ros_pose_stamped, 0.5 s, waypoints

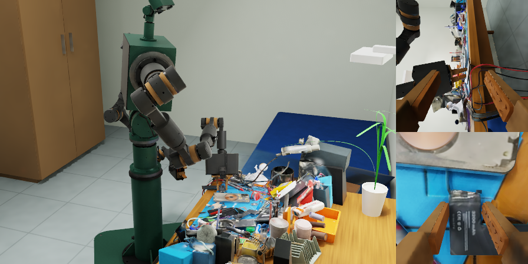R 319 -85 19, -6 -34 -94, -99 17 1, 29. L 187 87 28, 17 -98 -1, -1 0 -100, 41. Base. Head -30 60. Camera -167 -1791 922, 20 92 -34, 98 -22 0
right_pose: {position: {x: 0.3188, y: -0.0850, z: 0.0192}, orientation: {x: 0.635, y: -0.752, z: 0.110, w: 0.135}}
right_gripper: {position: 0.0294}
left_pose: {position: {x: 0.1874, y: 0.0869, z: 0.0283}, orientation: {x: -0.065, y: 0.706, z: -0.702, w: 0.058}}
left_gripper: {position: 0.0410}
base: {forward: 0.0000, left: 0.0000, turn_left: 0.000}
head: {pan: -0.522, tilt: 1.045}

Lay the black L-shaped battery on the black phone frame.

right_pose: {position: {x: 0.3243, y: -0.0934, z: 0.0550}, orientation: {x: 0.642, y: -0.746, z: 0.113, w: 0.136}}
right_gripper: {position: 0.0161}
left_pose: {position: {x: 0.1871, y: 0.0869, z: 0.0280}, orientation: {x: -0.065, y: 0.707, z: -0.702, w: 0.057}}
left_gripper: {position: 0.0404}
base: {forward: -0.0002, left: -0.0001, turn_left: 0.001}
head: {pan: -0.521, tilt: 1.044}
